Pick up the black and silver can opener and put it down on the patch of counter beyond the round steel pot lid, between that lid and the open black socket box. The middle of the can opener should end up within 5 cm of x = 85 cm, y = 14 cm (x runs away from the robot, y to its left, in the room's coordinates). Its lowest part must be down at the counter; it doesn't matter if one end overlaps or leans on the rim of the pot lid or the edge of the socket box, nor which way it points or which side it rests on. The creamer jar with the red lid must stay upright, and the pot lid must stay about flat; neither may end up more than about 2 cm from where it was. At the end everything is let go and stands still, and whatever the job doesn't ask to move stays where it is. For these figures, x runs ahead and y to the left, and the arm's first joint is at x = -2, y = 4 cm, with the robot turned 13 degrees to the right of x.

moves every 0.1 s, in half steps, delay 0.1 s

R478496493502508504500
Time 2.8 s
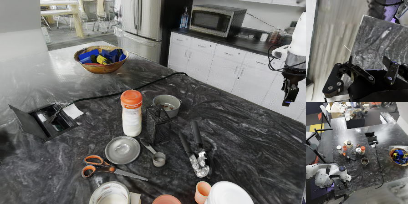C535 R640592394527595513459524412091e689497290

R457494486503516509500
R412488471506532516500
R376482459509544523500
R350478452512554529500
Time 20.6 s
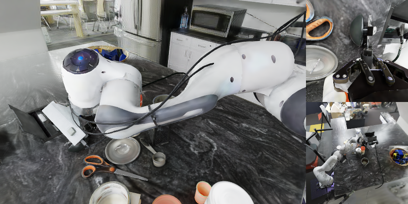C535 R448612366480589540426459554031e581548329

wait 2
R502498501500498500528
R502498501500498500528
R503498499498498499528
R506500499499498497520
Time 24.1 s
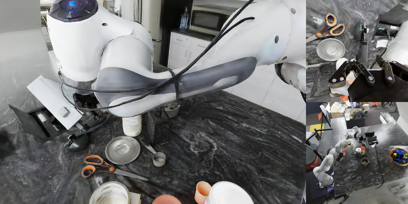C535 R454587355481590540425460553059e587530326

hold
hold
hold
hold
hold
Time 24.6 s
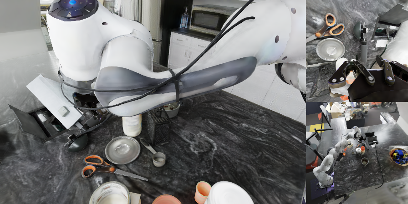C535 R454587355480589540426460553059e587530326

R497504501
R497504501
R497504501
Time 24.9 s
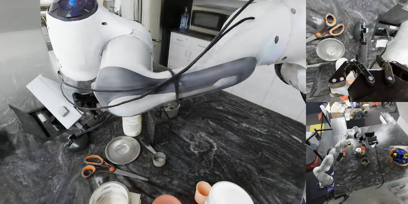C535 R454587355480589540426460553059e587530326

done
